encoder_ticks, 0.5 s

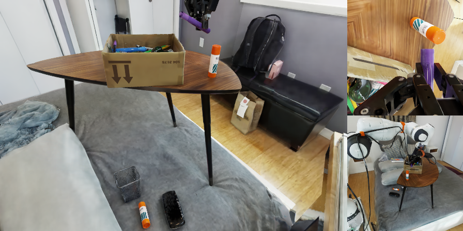R joints -10 22 4 -77 13 82 -79, 593 -5 157, -28 26 -92, -91 22 34, 17. Camera 296 548 275, 46 -65 -60, -80 -60 2
1930,2295,2097,1167,2195,2976,1145,17

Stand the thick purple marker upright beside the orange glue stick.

1698,2212,2077,862,2561,2958,656,0
